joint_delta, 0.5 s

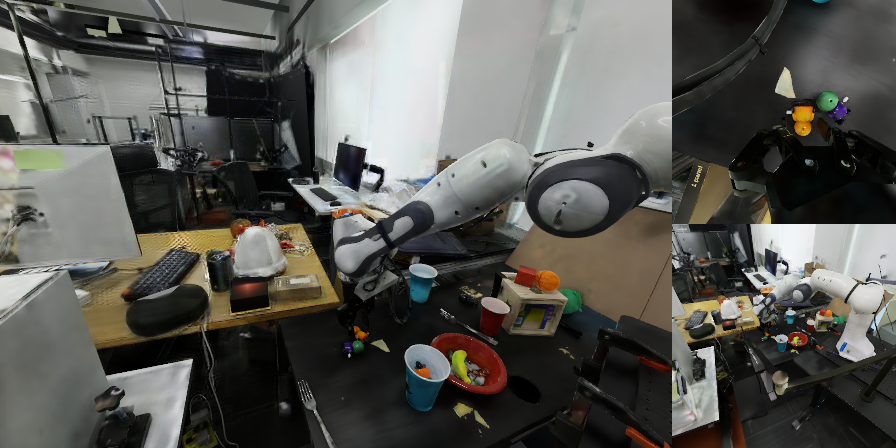R joints 12 82 -4 -53 7 122 5, 670 126 28, -23 0 -97, -1 100 0, 56. Camera 247 601 602, 70 -61 -36, -65 -76 4

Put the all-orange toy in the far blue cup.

R499537501551499500501499
